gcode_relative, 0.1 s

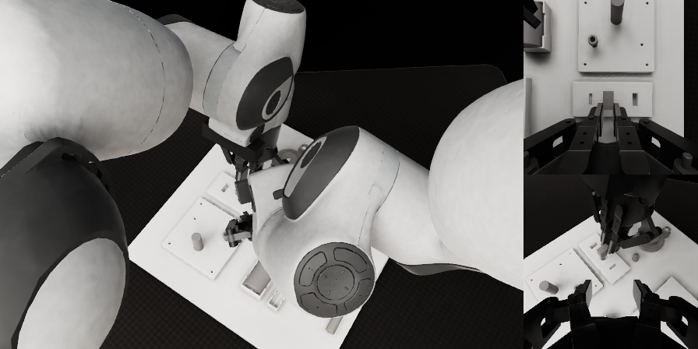R 460 -7 120, 57 16 -81, 27 -96 0, 48. L 557 22 62, -21 14 -97, 57 82 0, 11. Camera 156 5 771, 50 -1 -87, -2 -100 0

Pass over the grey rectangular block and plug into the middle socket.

T1 G91 G1 X0.0 Y0.0 Z0.0 A0.0 B0.0 C0.0 S47.6
T2 G91 G1 X0.0 Y0.1 Z-1.6 A0.0 B0.0 C0.0 S0.3
